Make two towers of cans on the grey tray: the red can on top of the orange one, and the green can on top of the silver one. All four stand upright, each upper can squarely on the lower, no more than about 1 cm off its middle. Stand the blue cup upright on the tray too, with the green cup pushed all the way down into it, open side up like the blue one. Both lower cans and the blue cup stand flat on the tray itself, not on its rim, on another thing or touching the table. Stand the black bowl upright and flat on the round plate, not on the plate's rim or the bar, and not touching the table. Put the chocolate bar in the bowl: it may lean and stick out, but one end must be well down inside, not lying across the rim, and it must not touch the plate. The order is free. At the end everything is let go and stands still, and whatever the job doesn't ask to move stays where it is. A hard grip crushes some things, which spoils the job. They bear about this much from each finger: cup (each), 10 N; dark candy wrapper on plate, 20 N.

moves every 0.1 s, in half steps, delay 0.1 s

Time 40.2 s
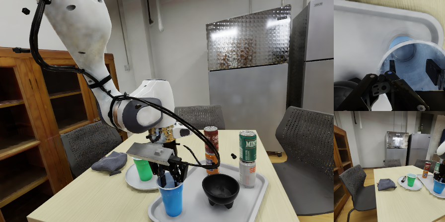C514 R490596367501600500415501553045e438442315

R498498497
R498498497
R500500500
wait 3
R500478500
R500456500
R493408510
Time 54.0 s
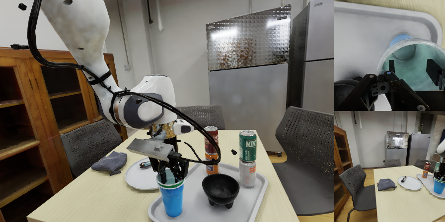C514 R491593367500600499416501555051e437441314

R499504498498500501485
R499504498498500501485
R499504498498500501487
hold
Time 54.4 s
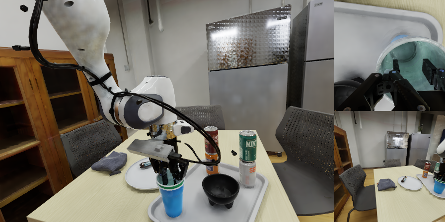C514 R491594367500600498416501555038e437442315

R500494500
R499494498
R498494497
R498494497
R498494497
R496494498
R496494498
R496494498
R496494498
R496494498
R496494498
R496496498
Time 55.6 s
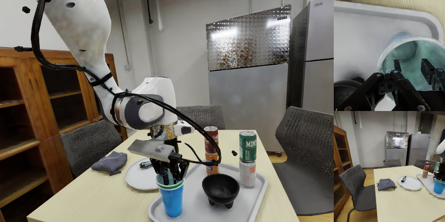C514 R491594368500600498416501555036e437442315

R498498497
R498500497
R498500497
hold
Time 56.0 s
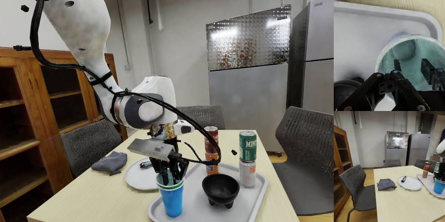C514 R491594367500600498416501555036e437442315

hold
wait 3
R502478499
R502456499
R494416522499504496500
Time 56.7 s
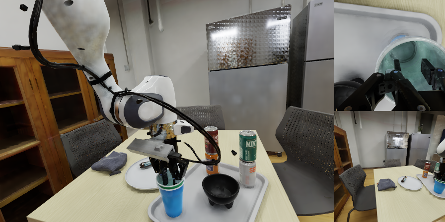C514 R491593367499600498416500555036e436441314

R485384543498512494500
R465396597496522491518
R449418641495530489518
R443456670491536487516
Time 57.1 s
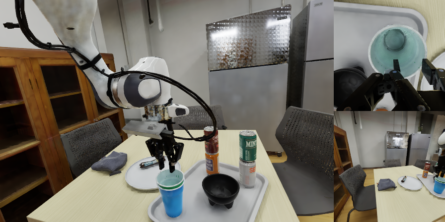C514 R488579374501600498419502559043e432437307

R442486686487538485507
R448510694484538485500
R454526699483540483500
R459540703481540484500
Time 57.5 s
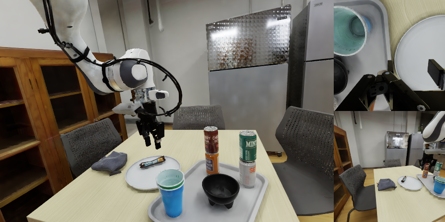C514 R476571398504600495431506572055e428440314

R462548706481540484500
R460568707482540486500
R456584708483540487500
R460616680485538489500
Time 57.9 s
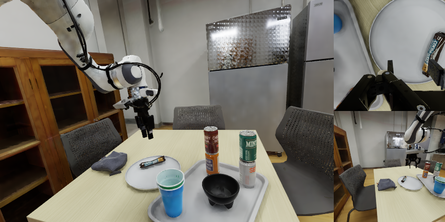C514 R467573427508599485448517583055e425455336

R466644651485536489500
R481644603489526491500
R491632569494518495500
R497594544496512498500
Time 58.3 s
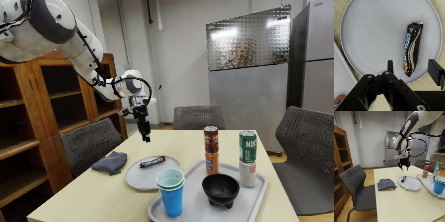C514 R463589442510597478459524588055e424473351

R498558528499508498500
R498532524500508500500
R494522519500506500500
R492522516500506500500
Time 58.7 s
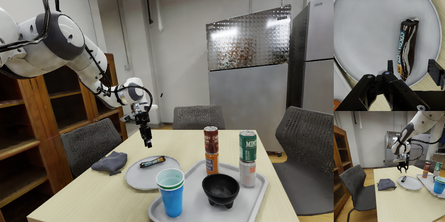C514 R464593444510597478461525589055e424480354

R491526511
R493528510
R493524507
R495514506
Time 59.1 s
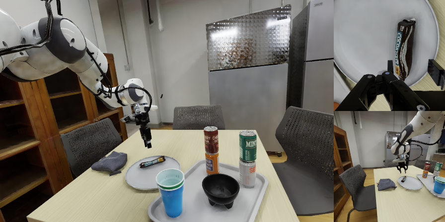C514 R463595445510597477462525589055e424482355

R498502504
R500494503
R500492500
R500494497
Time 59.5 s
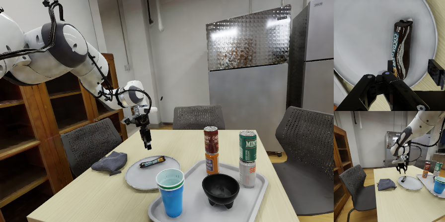C514 R463596446510597477463525590055e424484356

R501496494
R501496494
R501496494
R499496496
R499496496
R498496494
R496496495
R498496494
R498498494
R498498494
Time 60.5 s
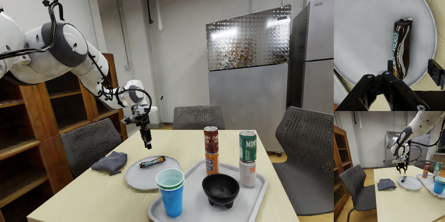C514 R463596446510597477463525590055e425483356

R498500497
hold
hold
hold
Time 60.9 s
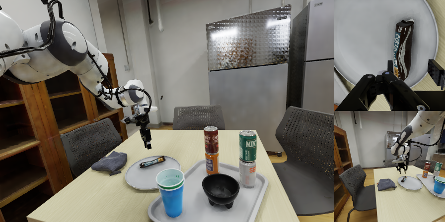C514 R463596446509597477463525590055e425483355

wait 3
R506502498507500503500
R511502492515502507500
R517506483527506510500
R522510472536508516500
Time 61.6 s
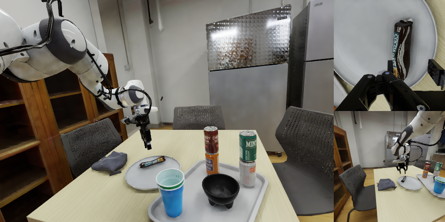C514 R463596446508598481464521591055e425481355

R518512470533508515500
R509512471528506514500
R500524480519502509500
R493540490512500506500
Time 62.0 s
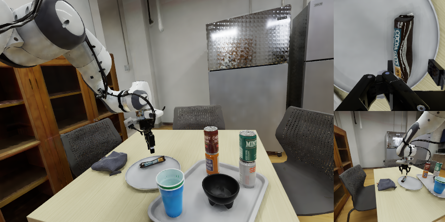C514 R467599443502600495467505594055e428473351

R493558497507500503500
R497572502
R504572509
R509572513
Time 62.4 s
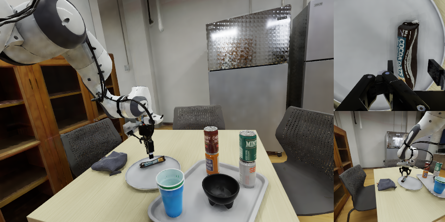C514 R464606440500600498467502594055e428474351

R512562516
R513552518
R514542522
R513536525
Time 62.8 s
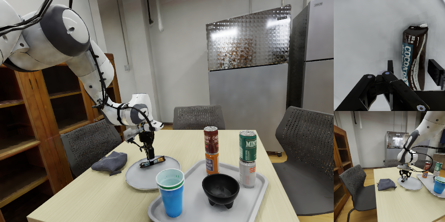C514 R464613439500600498467502594055e429477352

R513528525
R513522525
R512518523
R512516523
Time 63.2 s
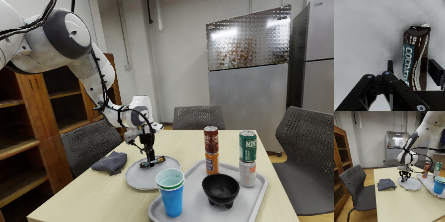C514 R464614439500600498467502595055e429479353

R512516523
R511516519
R508514514503498500483
R504508509500498500483
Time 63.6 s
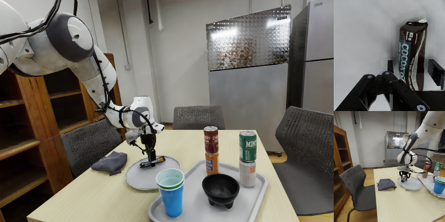C514 R466616442500600499467501594052e430480354

R501502504500500500486
R498498501500500500495
R496498495
R498498494
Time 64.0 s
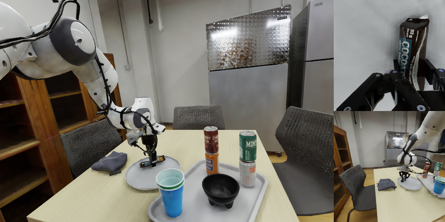C514 R466617443500600500466500594038e430482354

R498498494
R498498494
R498498494
R498498494
R498498494
R498498494
R498498494
R498498494
R498498494
R498498494
R498498494
R498498494
R498498494
R498498497
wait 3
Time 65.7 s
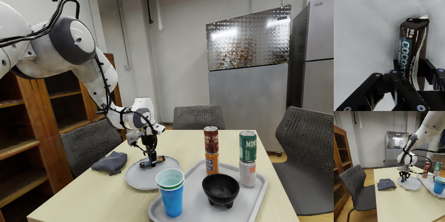C514 R466617442500600500467500594038e430481354

R498498501500500500505
R500498503500500500505
hold
R502496503
R502496503
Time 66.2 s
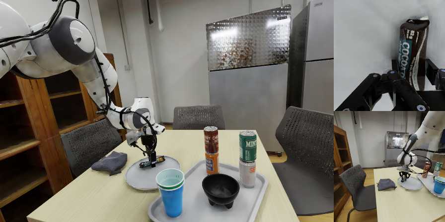C514 R466617442500600499466500594043e430481354

R502496503
R502496503
R504498502
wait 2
R503500500500500500494
R501500502500500500494
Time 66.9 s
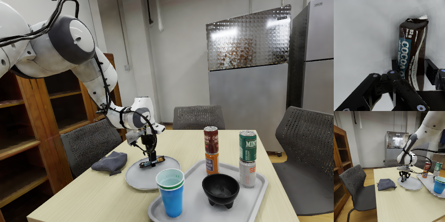C514 R466616442500600500466500594043e430481354

R501500502500500500495
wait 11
R500482500
R500464500
R507418493498510504500
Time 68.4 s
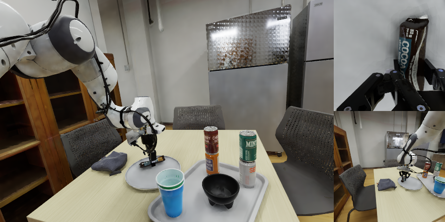C514 R466616442500600500466500594038e430480354

R511378482497520510500
R536354454497530512500
R555348426497536517500
R576374390497538520500
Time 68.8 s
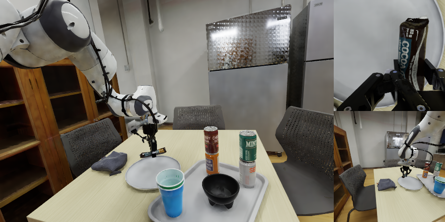C514 R471598441495600498477500597038e432472348

R590400368497540520500
R596432353498540521500
R597454351500538520500
R595472352501536519500
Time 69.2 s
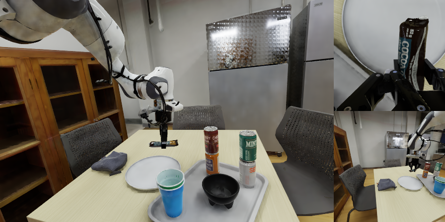C514 R489585423485599499499501600038e439461339

R595480355502536520500
R595488359504534519500
R598492362506534518500
R599496364506534518500
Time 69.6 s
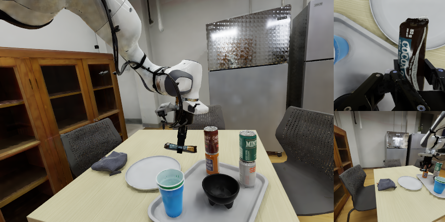C514 R504583404477597502516501599038e446457331

R600498366507536517500
R592506379507532517500
R584514392508530514500
R558528423505522511500
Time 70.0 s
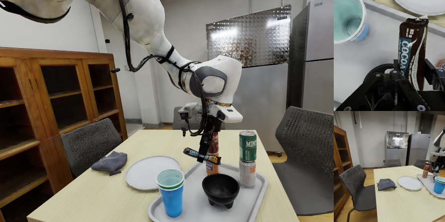C514 R523583382469594511537501593038e455456325

R538540453505516506500
R516538481502508503500
R503532498
R502522506
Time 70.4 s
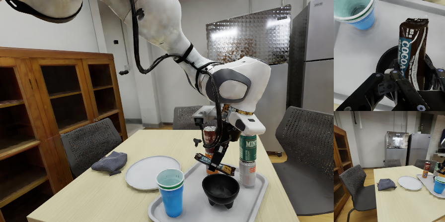C514 R527585375466593516544501590038e459457322

R505514506
R506512505
R506512505
R505512504
R505512504
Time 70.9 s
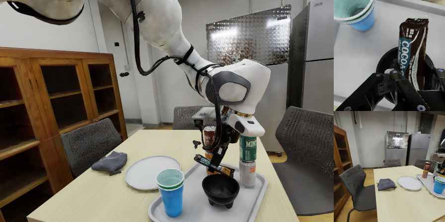C514 R527586375466593516543501590038e459458323

R507508503
R506504501
hold
hold
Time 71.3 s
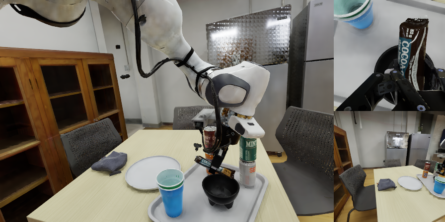C514 R527588376467593516543500590038e460459323

hold
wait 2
R494508502503500508500
R488516504505500514500
R485530506509500523500
